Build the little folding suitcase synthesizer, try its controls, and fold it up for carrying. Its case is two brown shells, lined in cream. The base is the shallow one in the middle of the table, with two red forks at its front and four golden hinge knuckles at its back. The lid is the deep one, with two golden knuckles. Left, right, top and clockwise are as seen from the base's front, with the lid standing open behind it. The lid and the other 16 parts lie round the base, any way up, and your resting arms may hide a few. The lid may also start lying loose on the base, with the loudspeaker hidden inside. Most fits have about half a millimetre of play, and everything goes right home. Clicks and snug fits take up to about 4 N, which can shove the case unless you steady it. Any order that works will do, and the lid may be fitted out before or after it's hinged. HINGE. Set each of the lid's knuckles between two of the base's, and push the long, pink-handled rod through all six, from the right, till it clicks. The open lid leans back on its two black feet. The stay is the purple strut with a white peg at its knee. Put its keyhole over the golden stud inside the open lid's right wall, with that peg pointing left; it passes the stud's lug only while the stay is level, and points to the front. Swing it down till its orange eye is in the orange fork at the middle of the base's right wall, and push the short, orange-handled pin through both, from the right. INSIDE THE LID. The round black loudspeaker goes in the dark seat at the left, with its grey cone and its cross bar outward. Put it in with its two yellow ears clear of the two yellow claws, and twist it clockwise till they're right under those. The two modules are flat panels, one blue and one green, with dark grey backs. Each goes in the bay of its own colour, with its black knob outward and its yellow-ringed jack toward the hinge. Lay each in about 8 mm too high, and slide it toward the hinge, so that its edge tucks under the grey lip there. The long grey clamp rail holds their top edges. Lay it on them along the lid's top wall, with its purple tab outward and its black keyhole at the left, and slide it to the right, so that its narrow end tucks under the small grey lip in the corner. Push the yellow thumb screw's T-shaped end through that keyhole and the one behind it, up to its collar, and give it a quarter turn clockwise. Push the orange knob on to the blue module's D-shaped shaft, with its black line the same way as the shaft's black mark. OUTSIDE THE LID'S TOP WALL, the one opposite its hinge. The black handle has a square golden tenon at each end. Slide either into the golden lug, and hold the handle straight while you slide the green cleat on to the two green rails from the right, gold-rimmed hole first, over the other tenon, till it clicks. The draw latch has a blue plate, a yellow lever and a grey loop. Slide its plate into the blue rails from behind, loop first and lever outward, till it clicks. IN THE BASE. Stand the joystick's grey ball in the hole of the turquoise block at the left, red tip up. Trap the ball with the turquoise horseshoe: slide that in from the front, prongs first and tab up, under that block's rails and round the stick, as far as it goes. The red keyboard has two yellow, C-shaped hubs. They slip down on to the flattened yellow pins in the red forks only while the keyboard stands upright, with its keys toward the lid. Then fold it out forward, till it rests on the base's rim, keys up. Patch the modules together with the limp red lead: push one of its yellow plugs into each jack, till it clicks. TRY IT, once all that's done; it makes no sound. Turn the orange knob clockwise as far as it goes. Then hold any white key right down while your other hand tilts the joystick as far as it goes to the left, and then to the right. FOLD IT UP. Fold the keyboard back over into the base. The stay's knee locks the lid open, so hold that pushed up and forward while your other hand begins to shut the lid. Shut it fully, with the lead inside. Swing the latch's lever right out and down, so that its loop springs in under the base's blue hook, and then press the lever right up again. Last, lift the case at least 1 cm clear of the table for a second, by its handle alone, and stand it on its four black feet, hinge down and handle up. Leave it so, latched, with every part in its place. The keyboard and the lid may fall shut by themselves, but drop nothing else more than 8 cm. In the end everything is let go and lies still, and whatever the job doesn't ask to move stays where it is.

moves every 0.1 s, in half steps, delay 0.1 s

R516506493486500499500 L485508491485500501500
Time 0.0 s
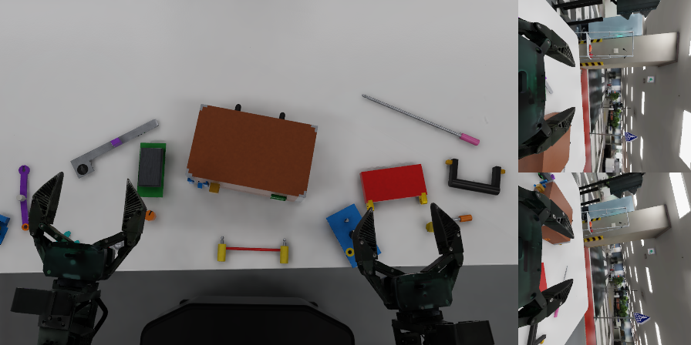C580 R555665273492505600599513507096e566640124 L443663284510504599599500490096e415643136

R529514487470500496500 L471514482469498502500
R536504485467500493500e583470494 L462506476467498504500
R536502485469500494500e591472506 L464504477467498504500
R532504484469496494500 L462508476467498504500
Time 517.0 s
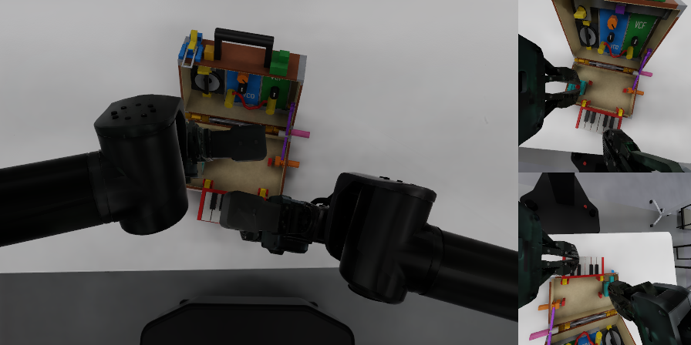C580 R496701263453588508517500599000e594621225 L475700291504599513507512401012e412603242

L505502503
L505502503
L505502503
L505502503
L505502503
L502500502497502483490
L497498504496502467490
L495498503496500460490
L491498502495498462490
L491498504494498466490
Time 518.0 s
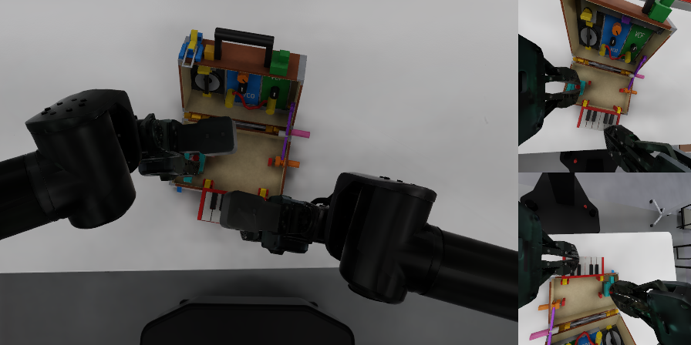C580 R496701263453588508517500599000e594621225 L474699291529595509508507401012e401603236

L491500504494498470490
L493500503496500477490
L493500503498500481490
L495500503498498489490
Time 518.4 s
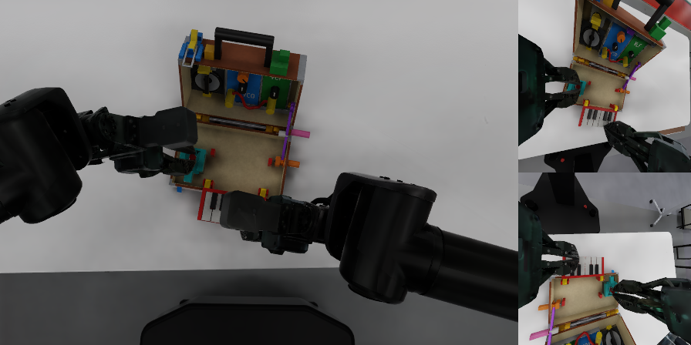C580 R496701263453588508517500599000e594621225 L473699292546589506509502400012e393605230

R500502500
hold
hold
L500502502500500500517
L500502502500500500517
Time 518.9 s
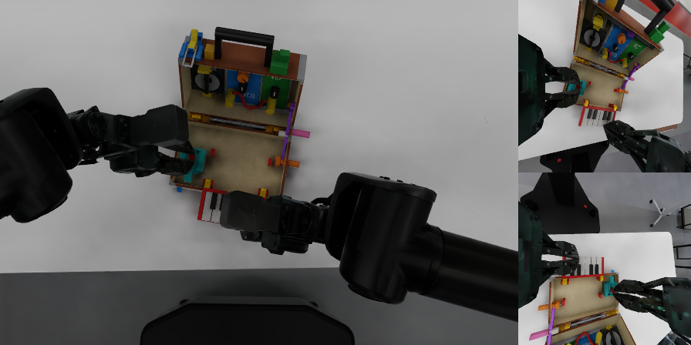C580 R496701263453588508517500599000e594621225 L472699292547588506509501400013e392606229

L500500502500500500514
L504496501500500498506
L504496501
hold
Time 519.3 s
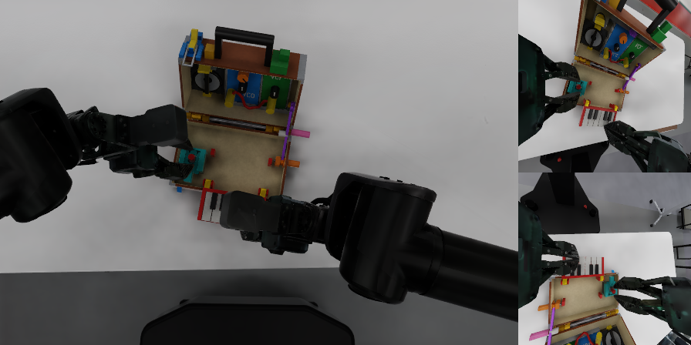C580 R496701263453588508517500599000e594621225 L472700292547588506510501400027e392606229

hold
hold
R508472500503500507500 L486474497
R516442499504500513500 L474448495
R520442500505500525500 L458436498504488499500
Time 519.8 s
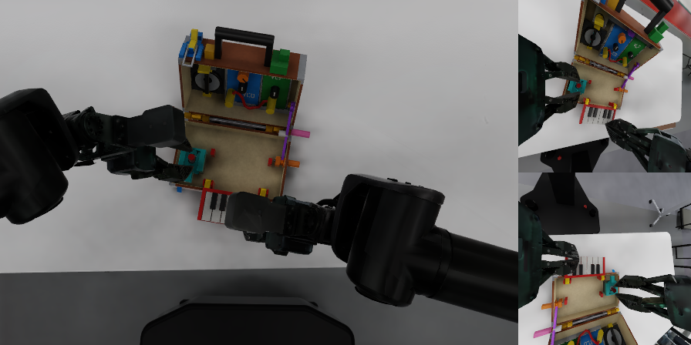C580 R498699262451587509517500598000e597620223 L471697291548588505509500400027e390605228

R520456502507500536500 L454436493507476497500
R521484496504500521500 L469462492503484496500
R522500494504500523500 L477472493505482495500
R518502493507496536500 L470474488505470493500
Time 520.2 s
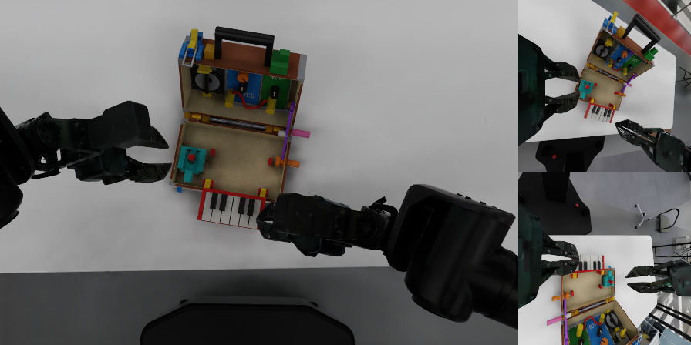C580 R502692263436576512518499598000e610616212 L464687290549586514522503403027e382600220

R544526492503500535500 L457476481505464495500
R540530492503500535500 L459474482505464493500
R540546496504502533500 L461472482505464493500
R538562495504502533500 L458474484505464493500
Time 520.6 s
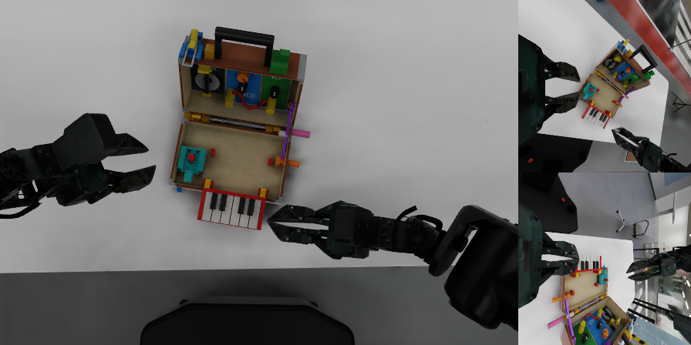C580 R510696263417553515517498599000e615619200 L455680287547582532550505414027e374597208

R519566496501500525500 L461474480504466493500
R502564498501500516500 L459474482504464493500
R475532505502500511500e464548499 L461474482505464493500
R460514506e473532501 L461474482505466493500
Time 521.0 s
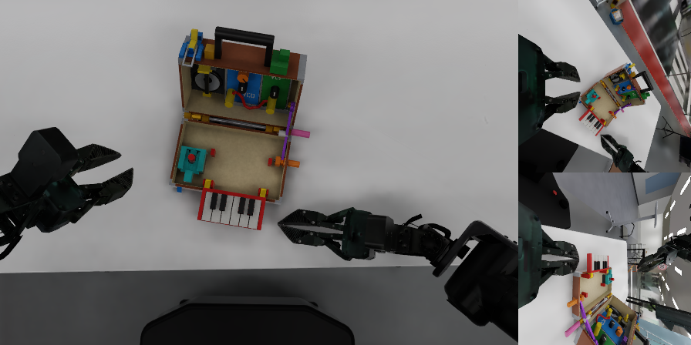C580 R512708262411542516517499599000e610627198 L448675284542579545569505428027e370593198

R451490511 L461476480505466493500
R455486511 L461474482505464493500
R469462504 L462478478504464493500
R480440498 L462478478505464493500
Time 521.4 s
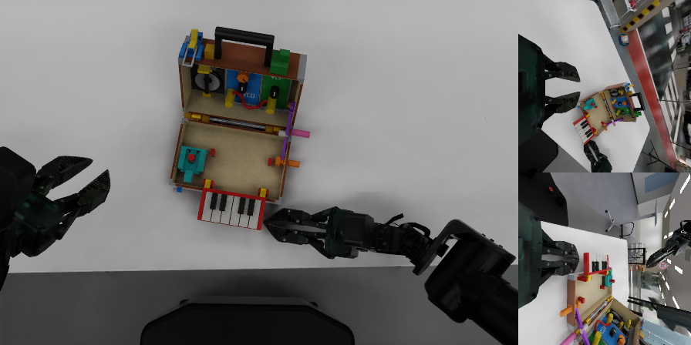C580 R504708263411542516518500598000e608630198 L439669281531574560588503452027e366588185

R493432507 L462478476505466493500
R495430517 L464478475504466493500
R494432529 L478488486501480496500
R497436538 L496500491
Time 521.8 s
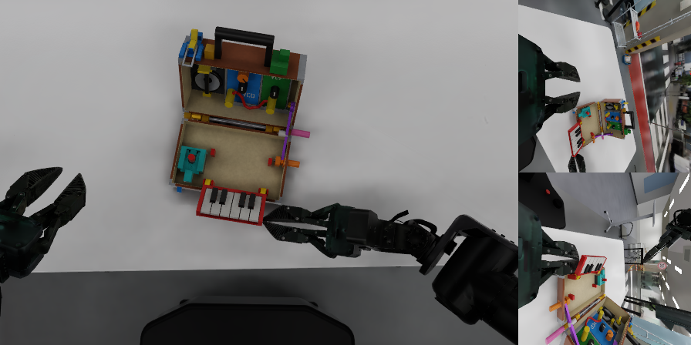C580 R505698265411542516518500598000e611626199 L432664277520570568596500472027e366584177

R495456526
R497468528
R498474530
R499472538
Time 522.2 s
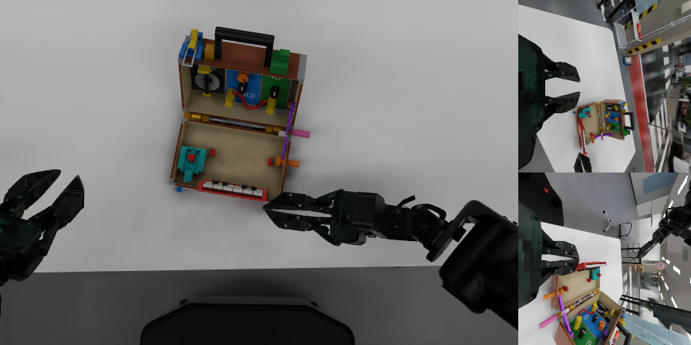C580 R506692270411542516517500598000e611624201 L432665277520570568596500472027e366584177

R495480524
R496486520
R496488520
R496488522
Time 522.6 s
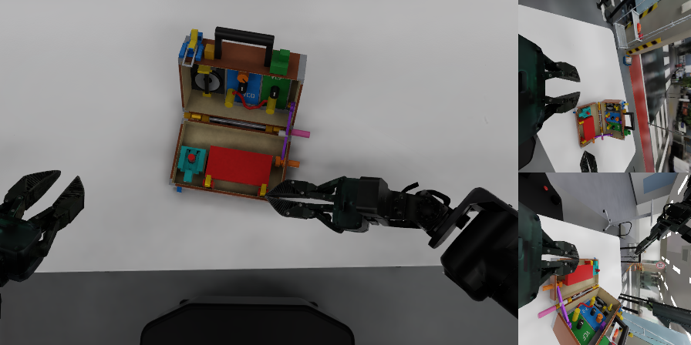C580 R506691274411542516517500598000e611624202 L432665277520571568596500472027e366584177

R494488519
R495488517
R497486518e491510502
R497488518e491510502
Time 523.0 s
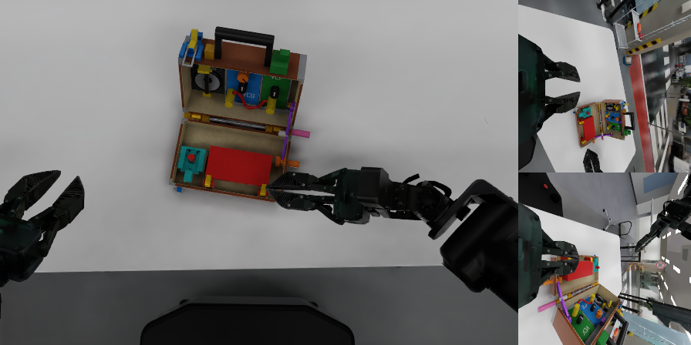C580 R507691277411542516517500598000e609624204 L432665277520571568596500472027e366584177

R493488513
R493490505
R493490503
R493490503
